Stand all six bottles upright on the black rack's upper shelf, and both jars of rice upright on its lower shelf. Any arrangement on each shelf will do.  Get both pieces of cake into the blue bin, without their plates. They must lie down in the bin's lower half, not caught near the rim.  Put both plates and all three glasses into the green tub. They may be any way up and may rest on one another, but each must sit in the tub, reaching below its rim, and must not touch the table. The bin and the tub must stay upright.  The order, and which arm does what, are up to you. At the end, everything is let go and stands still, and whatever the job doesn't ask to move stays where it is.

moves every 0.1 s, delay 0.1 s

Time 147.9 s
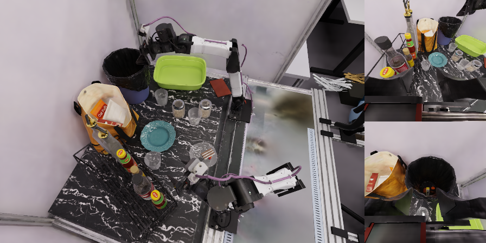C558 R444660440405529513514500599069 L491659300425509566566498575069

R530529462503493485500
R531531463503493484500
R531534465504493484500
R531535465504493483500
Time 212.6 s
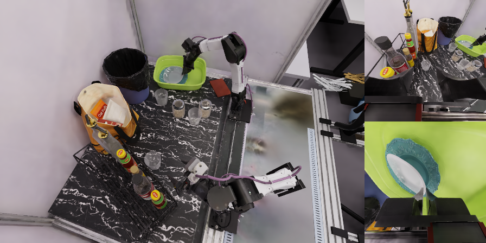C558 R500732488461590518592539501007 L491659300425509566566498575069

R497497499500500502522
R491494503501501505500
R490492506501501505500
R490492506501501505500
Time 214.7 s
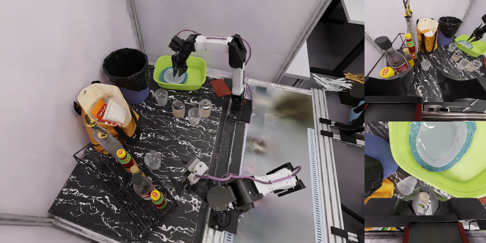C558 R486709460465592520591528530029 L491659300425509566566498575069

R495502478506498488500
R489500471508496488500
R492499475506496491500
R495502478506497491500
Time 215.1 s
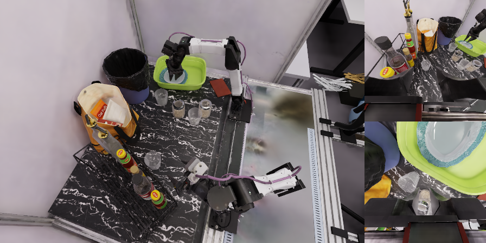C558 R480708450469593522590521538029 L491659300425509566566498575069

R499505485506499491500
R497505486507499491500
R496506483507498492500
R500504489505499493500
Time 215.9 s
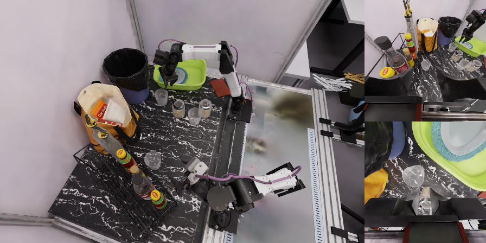C558 R476710441474593525588512546029 L491659300425509566566498575069

R503504495505501495500
R503503497505501495500
R503503498505501495500
R503503500505501495500
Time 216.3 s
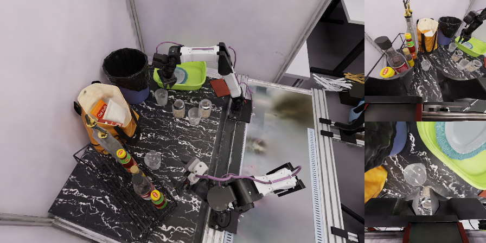C558 R475710437475593526587510548029 L491659300425509566566498575069

R504503502504502496500
R506502504504502496500
R506501506503503496500
R506501506503503496500
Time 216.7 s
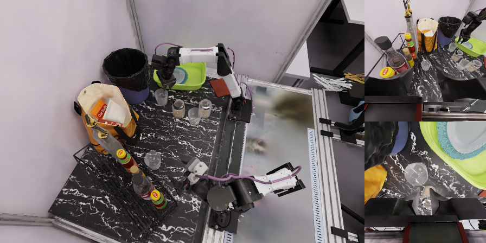C558 R474711437475593527587509549029 L491659300425509566566498575069

R506501505503503496500
R506502505503502497500
R505502503502502498500
R503501502
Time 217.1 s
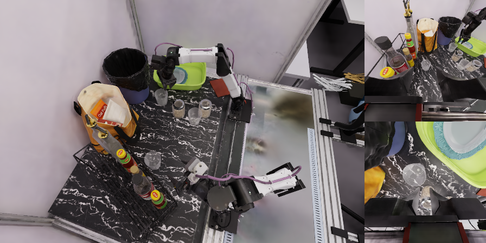C558 R475711438478593530588506547029 L491659300425509566566498575069

hold
hold
hold
hold
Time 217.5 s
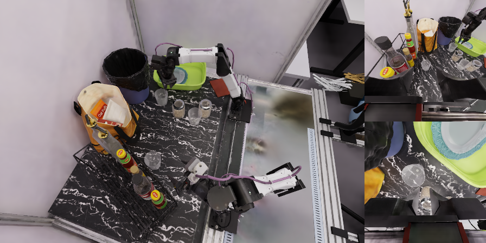C558 R476711438479593531588505547029 L491659300425509566566498575069

R499508500
R498514501
R495525503
R491529505
R489527506
R488525506
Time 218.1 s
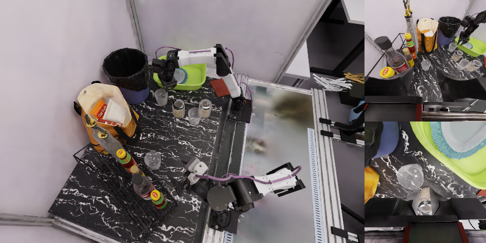C558 R476719438481593530588503547029 L491659300425509566566498575069

R489522507
R490519507
R491517507
R493515506
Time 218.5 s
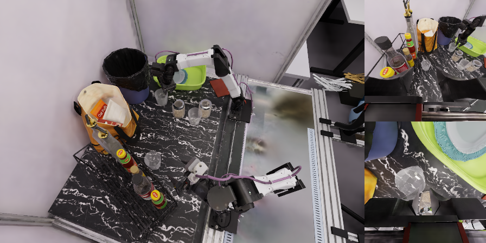C558 R474723438480593531588504547029 L491659300425509566566498575069

R494514506
R495514506
R495514506
R495514507
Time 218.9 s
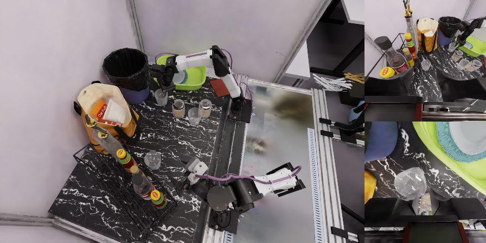C558 R473726438479593531588505547029 L491659300425509566566498575069

R496511506
R496508506
R498506506
R498506506
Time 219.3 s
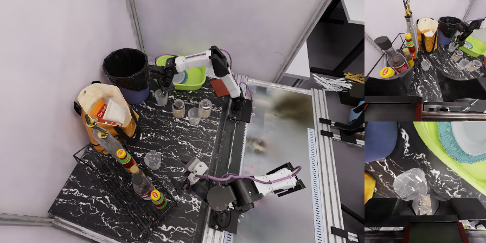C558 R473727438479593531588505547029 L491659300425509566566498575069

R499506506
R498505506
R499505506
R499503504
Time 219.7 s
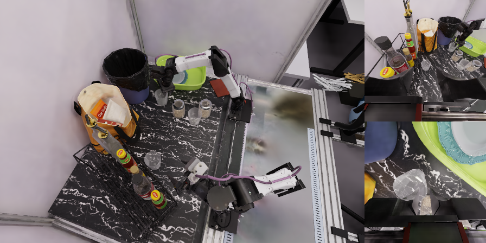C558 R473728440479593531588505546029 L491659300425509566566498575069

R500502501
hold
R500500497
R500500497
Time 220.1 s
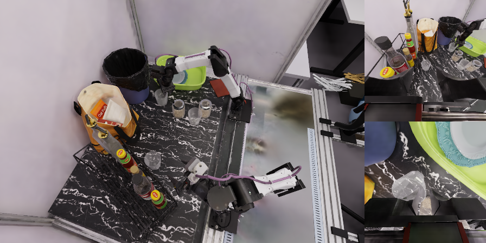C558 R473729440479593531588505547029 L491659300425509566566498575069

R500499498
R500499498
hold
hold
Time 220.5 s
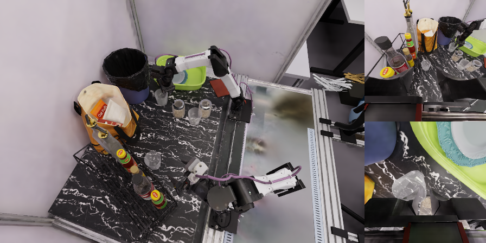C558 R473729440478593530588505547029 L491659300425509566566498575069

hold
R500499500500500500471
R500499500500500500471
R500499500500500500481
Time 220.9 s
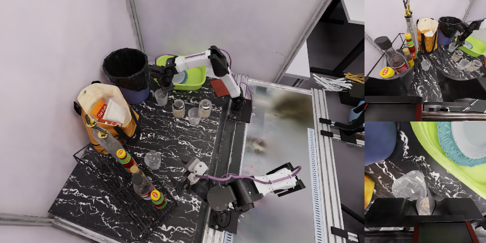C558 R472728440477593530588506547006 L491659300425509566566498575069

R502501501500500498495
R502501501501500498495
R501500501501500499495
R501494500
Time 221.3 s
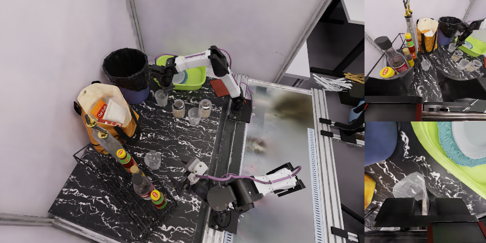C558 R472728440478593530588506547006 L491659300425509566566498575069

R501488501
R501475501
R499462502
R498450503500499504495
R500446503499498505495
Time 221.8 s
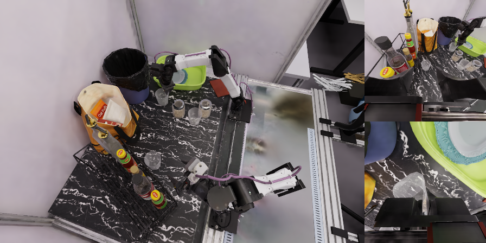C558 R473722440479593530588504547006 L491659300425509566566498575069

R512446506497494505495
R521442508496492507495
R518450508497493507495
R511458505498495508495
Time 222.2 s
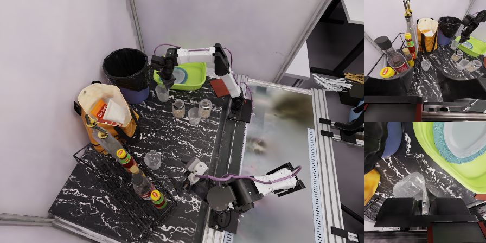C558 R477711443477594526586506551006 L491659300425509566566498575069

R504474498499497506495
R501487496498498504495
R499489496499498504495
R499489496499499504495
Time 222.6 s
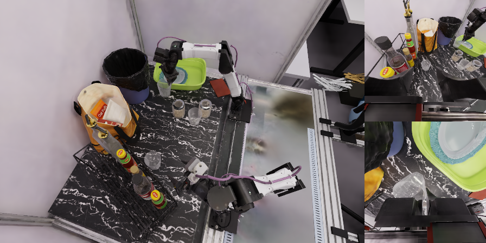C558 R478708443475594525585508553006 L491659300425509566566498575069

R499489497499499504495
R499490498500500504495
R499491499500500503495
R498494500
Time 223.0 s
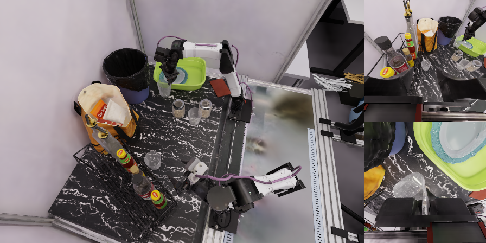C558 R478705443473593524584510553006 L491659300425509566566498575069

R497499500
R497501500
R497501500
R497501500
R497501500
R497501500
R497501500
R497501500
R497500500
R497501500
R504494504500498501495
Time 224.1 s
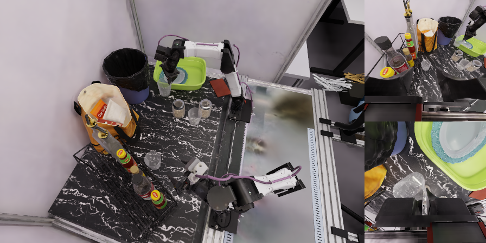C558 R478704443472593524584511553006 L491659300425509566566498575069

R512489508500496501495
R523483515500493501495
R533476521500491501495
R535475523500492502495
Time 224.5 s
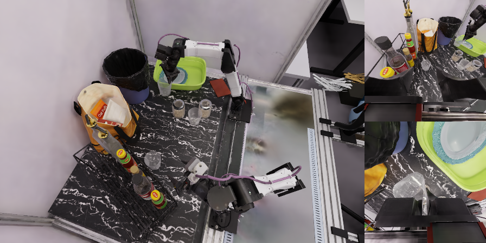C558 R481702444470593523581512557006 L491659300425509566566498575069

R537477527501491501495
R538485526501490499495
R540491528501489498495
R541495532502490497495
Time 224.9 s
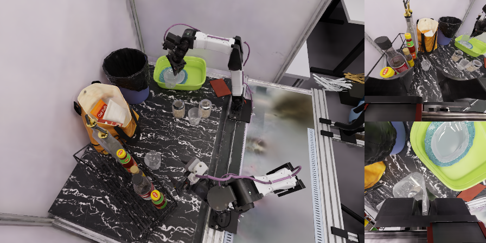C558 R490695454466591522577514562006 L491659300425509566566498575069

R540495534503490498495
R537496534503490499495
R535500535503489499495
R534504535504490499495
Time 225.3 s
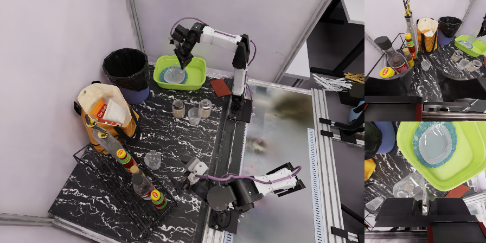C558 R500693465466591523574511566006 L491659300425509566566498575069

R532507534504490499495
R532512531504489499495
R532515530504488499495
R526513522503489500495
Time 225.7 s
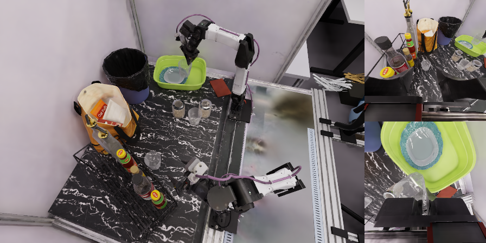C558 R511698477468592524570506571006 L491659300425509566566498575069

R526517515502488499495
R526521510502487499495
R527531504500486498495
R527538501498485497495
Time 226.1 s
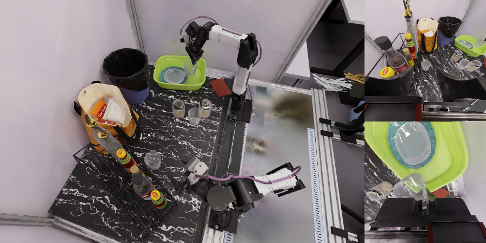C558 R519705481469593521563504578006 L491659300425509566566498575069

R517527500499488499495
R509529499499490500495
R503527499499491502495
R503530498499493502495
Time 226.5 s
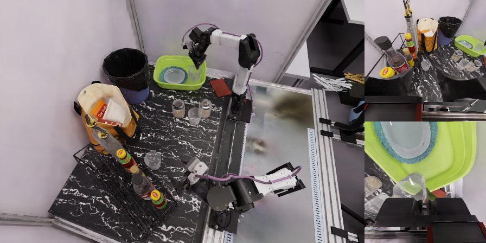C558 R522713481469594517556503583006 L491659300425509566566498575069

R504529498498495501495
R503526499499497501495
R502523500
R503522499
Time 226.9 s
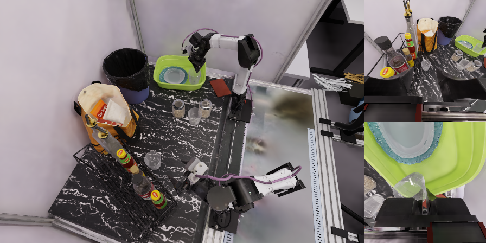C558 R522719481468593517554503584006 L491659300425509566566498575069

R504520498
R504520498497499500495
R505520497497499500495
R506521496496499499495
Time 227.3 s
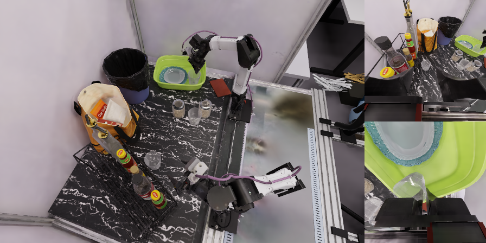C558 R521722481467593518553503585006 L491659300425509566566498575069

R507521496496499499495
R506517496496499499495
R506514496497499499495
R507512495497499499495
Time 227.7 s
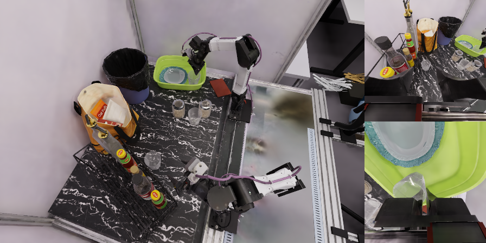C558 R521724482467593518553503585006 L491659300425509566566498575069

R507512495496500499495
R508512494496500498495
R507511495496500499495
R507510495496499499495
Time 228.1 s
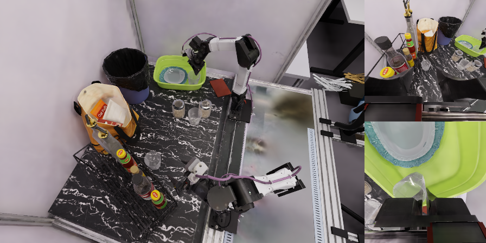C558 R522725481467593517553503585006 L491659300425509566566498575069

R505507496
R502503498
hold
hold
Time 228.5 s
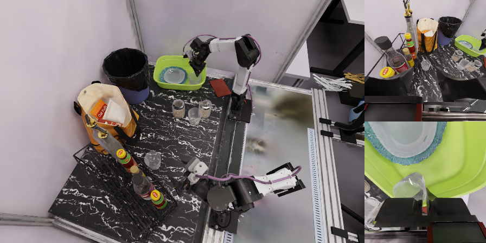C558 R523727480467593514552505585006 L491659300425509566566498575069

hold
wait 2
R500500500500501499523
R500500500500501499523
R500500500500501499520
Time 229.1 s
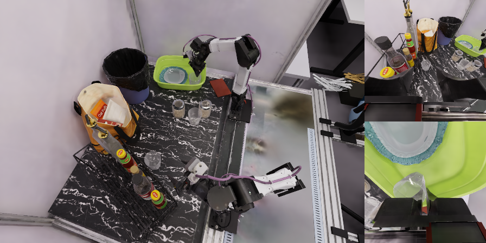C558 R523727480467593514552506585026 L491659300425509566566498575069

hold
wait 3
R502491501
R503483500
R504472500
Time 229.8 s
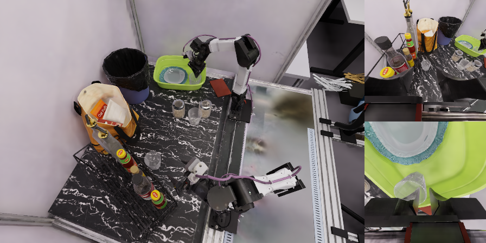C558 R523727480468594513552506585028 L491659300425509566566498575069

R504464499502500501500
R504463493503497501500
R505465487503495500500
R504468474504491500500
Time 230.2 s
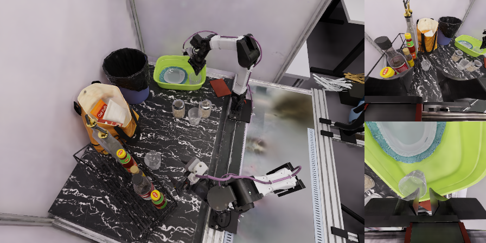C558 R524719479467594514552506585028 L491659300425509566566498575069

R502471464504487499500
R501478467504488499500
R503483463503487499500
R505488461502487498500
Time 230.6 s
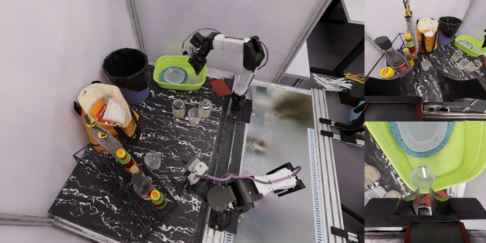C558 R523712471465593514544503590028 L491659300425509566566498575069

R506491454502485497500
R505491449502483498500
R506492449502483498500
R507494451502484498500
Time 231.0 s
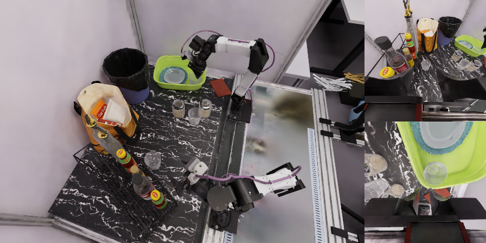C558 R522709457463593510529501596028 L491659300425509566566498575069

R507496451502484497500
R507497451502484497500
R507497452502485497500
R507497453501485498500
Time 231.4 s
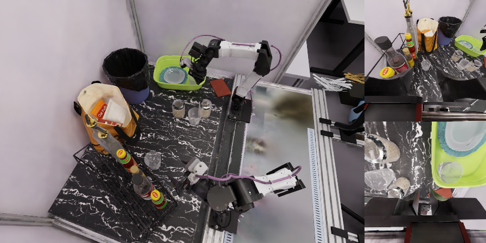C558 R521707442463593504510499600028 L491659300425509566566498575069

R508497453501486498500
R509498455501486499500
R509499455501486499500
R509499455501487499500
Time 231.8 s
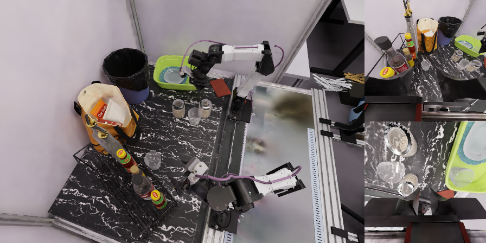C558 R521705428463593498492498600028 L491659300425509566566498575069

R508499456501487499500
R509501455502487499500
R508501456502487500500
R507502457501488500500
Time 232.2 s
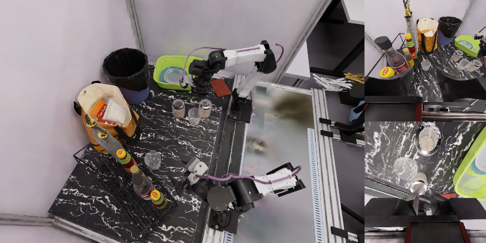C558 R523705411464593492472498596028 L491659300425509566566498575069

R506505460501489500500
R504507466501491500500
R502508471501492501500
R500507476501494502500
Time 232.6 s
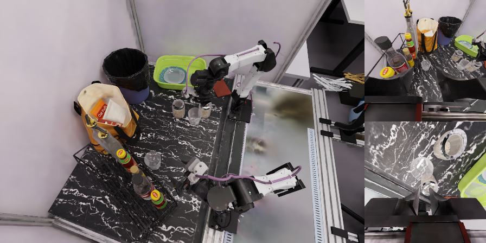C558 R525706401467594488462498592028 L491659300425509566566498575069

R499505485501496502500
R499507488501497502500
R499508490501498501500
R500508489501497501500
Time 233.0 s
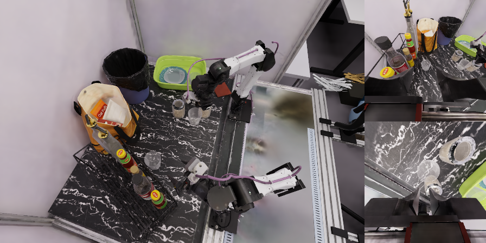C558 R525707397466593487457497590028 L491659300425509566566498575069

R500508489501497501500
R500508490501497501500
R500508490501497502500
R500508490501497501500
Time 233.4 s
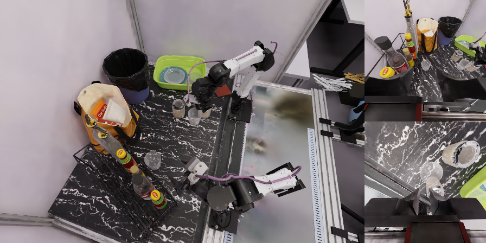C558 R525708394467593486454497589028 L491659300425509566566498575069

R500507492
R500506495
R500504498
R500503499
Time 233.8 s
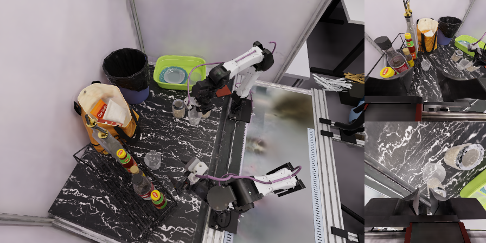C558 R525709392467593486452497588028 L491659300425509566566498575069

R500504499
R500504499
R500503499
hold
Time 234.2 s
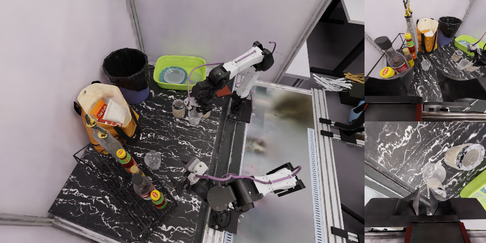C558 R525710392467593486452496588028 L491659300425509566566498575069

hold
hold
hold
hold
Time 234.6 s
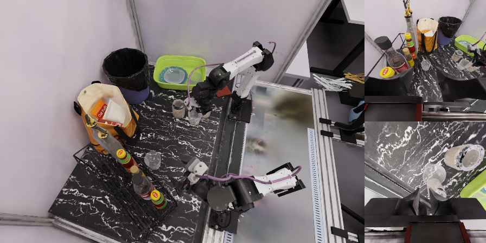C558 R525711392467593486453496588028 L491659300425509566566498575069

hold
R500506500
R498513499
R496524499
R493528498
R492526497
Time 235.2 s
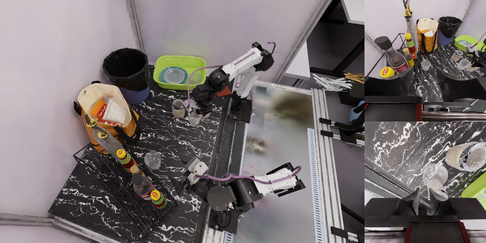C558 R525717392468594487453496588028 L491659300425509566566498575069

R490523497
R489518496
R490516497
R491514498
